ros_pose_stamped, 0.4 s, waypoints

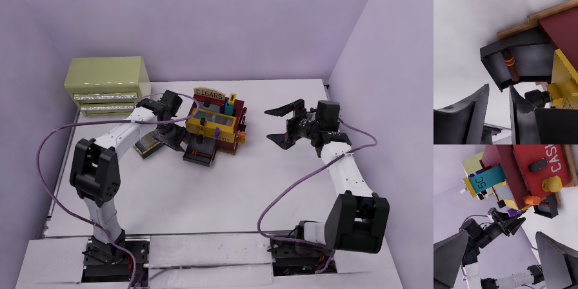R 353 -212 224, 66 58 -48, -48 -17 -86, 87. L 347 90 105, 17 -12 -98, 82 -53 21, 26. Camera -156 -6 958, 51 -3 -86, -4 -100 1
right_pose: {position: {x: 0.3534, y: -0.2122, z: 0.2236}, orientation: {x: -0.748, y: 0.427, z: -0.166, w: 0.481}}
right_gripper: {position: 0.0868}
left_pose: {position: {x: 0.3466, y: 0.0902, z: 0.1053}, orientation: {x: 0.874, y: 0.474, z: 0.046, w: 0.094}}
left_gripper: {position: 0.0261}

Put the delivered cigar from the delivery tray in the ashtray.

right_pose: {position: {x: 0.3532, y: -0.2122, z: 0.2235}, orientation: {x: -0.748, y: 0.427, z: -0.166, w: 0.481}}
right_gripper: {position: 0.0867}
left_pose: {position: {x: 0.3580, y: 0.0634, z: 0.0928}, orientation: {x: 0.809, y: 0.575, z: -0.049, w: 0.110}}
left_gripper: {position: 0.0260}
